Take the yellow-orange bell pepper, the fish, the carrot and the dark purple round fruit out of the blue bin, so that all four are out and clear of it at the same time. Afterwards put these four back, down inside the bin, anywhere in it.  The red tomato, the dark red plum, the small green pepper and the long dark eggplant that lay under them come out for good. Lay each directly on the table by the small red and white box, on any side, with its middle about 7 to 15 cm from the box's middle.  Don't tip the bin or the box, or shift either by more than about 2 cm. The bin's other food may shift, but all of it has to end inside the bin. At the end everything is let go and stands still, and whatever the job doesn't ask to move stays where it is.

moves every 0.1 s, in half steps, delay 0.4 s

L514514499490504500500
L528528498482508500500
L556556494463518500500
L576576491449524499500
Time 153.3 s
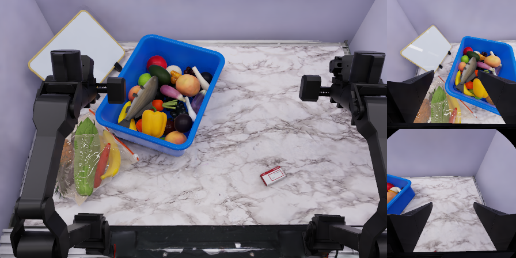C560 R589669382503563578600501496086 L435670383501565576600502497086

L592592488440530497500
L598596488439534495500
L586590491447530493500
L571582495455526492500
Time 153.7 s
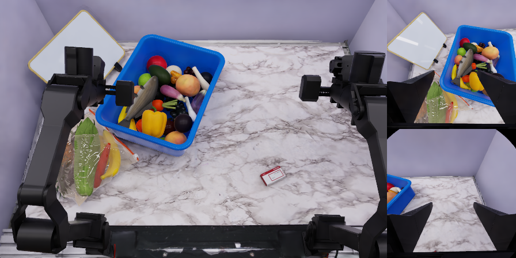C560 R589669382503563578600501496086 L445681381507581559599501486086

L543560501474516493500
L523542503489506496500
L511520502
L502508502
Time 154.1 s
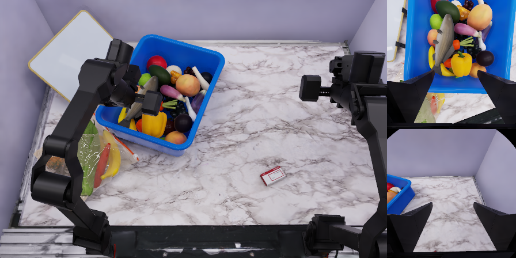C560 R589669382503563578600501496086 L462699379520596522594488468086

hold
hold
L505514503502500502500
L507530505505498503500
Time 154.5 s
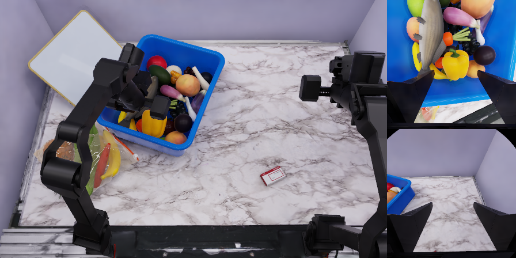C560 R589669382503563578600501496086 L465705379522596516593484466086

L513544503505496503500
L513548505507496503500
L511544506
L508534507
L505526505
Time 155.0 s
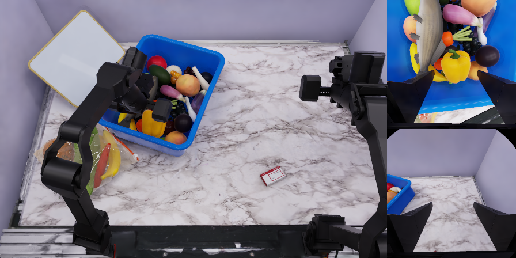C560 R589669382503563578600501496086 L467710380520596519593487467086

L505526505
L504514501500500500460
L500504500500498500460
L500500500500500500460
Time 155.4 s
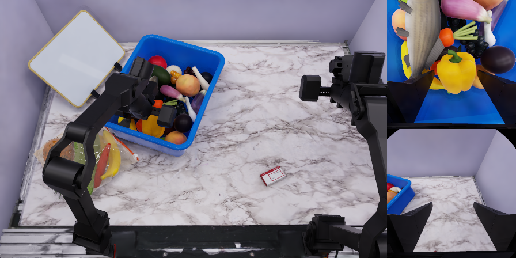C560 R589669382503563578600501496086 L468718381519596521594488467086

L500500500500500500460
L500500500500500500460
L500500500500500500460
hold
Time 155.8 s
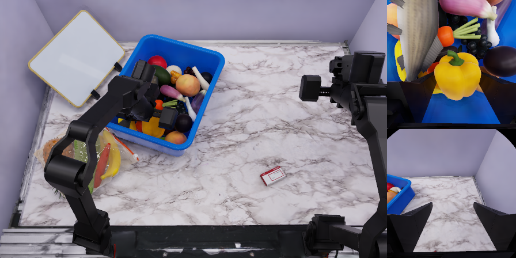C560 R589669382503563578600501496086 L469720381519596521594488468069

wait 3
L498482498
L497466497
L502434498493494495490
L506410499485488489490
L511396487480482484490
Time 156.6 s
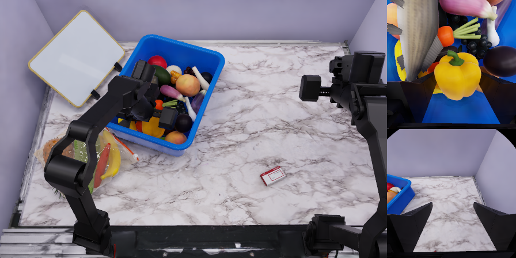C560 R589669382503563578600501496086 L469719381519596521594488468068

L512400471473478481490
L505424439478484484490
L494446409483492489490
L484480383492498493490
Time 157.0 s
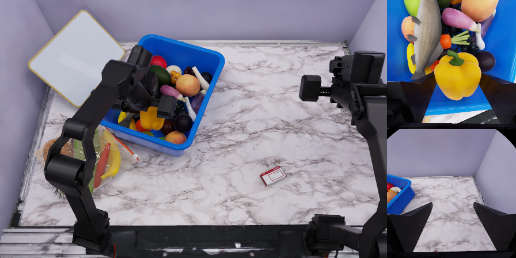C560 R589669382503563578600501496086 L469703380523596515595481476068

L480502371
L480538371501500504490
L481558379504498507490
L488588400496488517490
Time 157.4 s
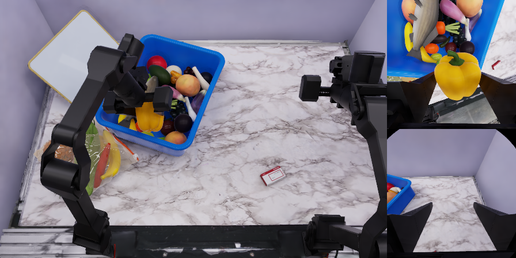C560 R589669382503563578600501496086 L469691363530595505595471486068

L495606421492482526490
L502618446488480527490
L503616467490480527490
L503592485493486516490
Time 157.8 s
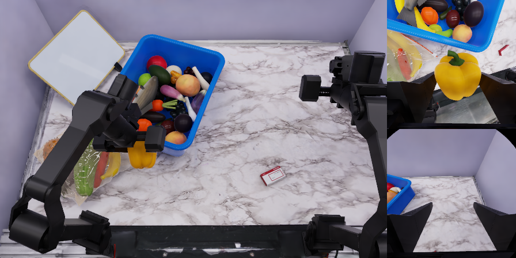C560 R589669382503563578600501496086 L465701339525597506596476488068

L505570495497494507490
L502548502
L502536500
L500518500
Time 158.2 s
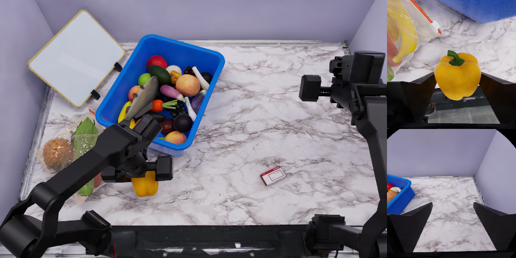C560 R589669382503563578600501496086 L465723331506600502600494503068

L500506500
hold
hold
L500500500500500500518
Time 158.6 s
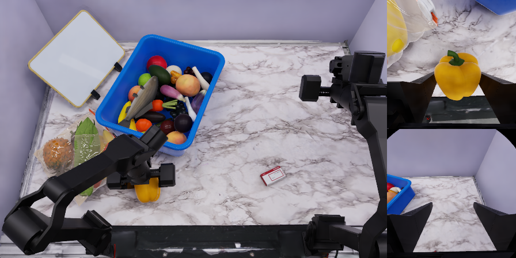C560 R589669382503563578600501496086 L465730331506600502600494502068

L500500500500500500518
L498480500500500500518
L496462499
L496428511504504499500
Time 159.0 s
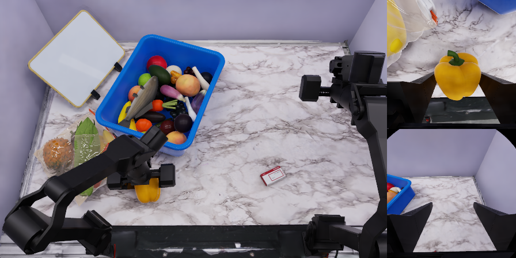C560 R589669382503563578600501496086 L465730331506600502600494502069

L492404520505508497500
L492392555513518495500
L492396582517526494500
L495412606518530500495
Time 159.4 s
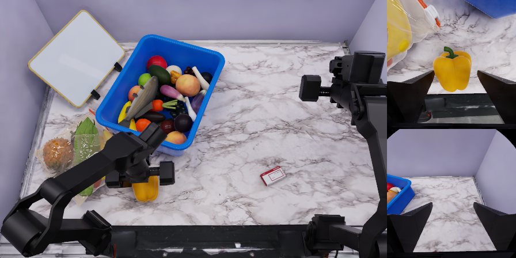C560 R589669382503563578600501496086 L465723331506600502600494503086

L494428618518528506495
L494452628515524513490
L495468634514522515494
L495488636512520516493
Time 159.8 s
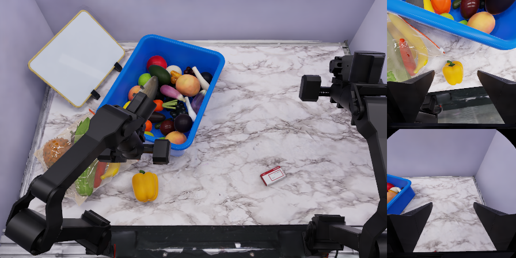C560 R589669382503563578600501496086 L463703347510599511599492486083

L498498638509520514500
L497512636505518513500
L497522636504518509500
L497532615503516505500
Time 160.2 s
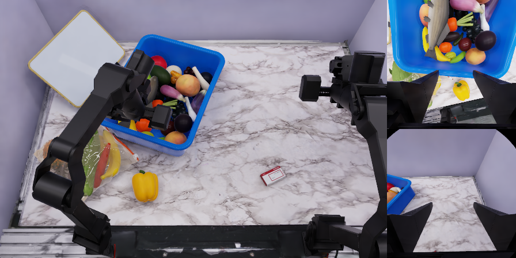C560 R589669382503563578600501496086 L463697373503598518595502470072

L499538598501514504500
L500536564501508504500
L501534533
L500520510
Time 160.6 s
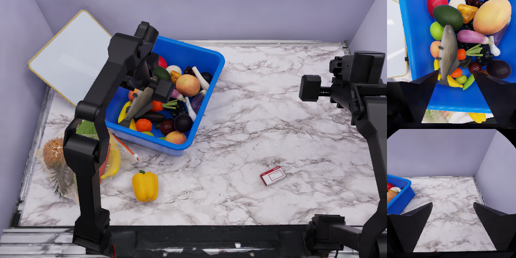C560 R589669382503563578600501496086 L462702399499598521590509458069

L501506504
hold
hold
hold
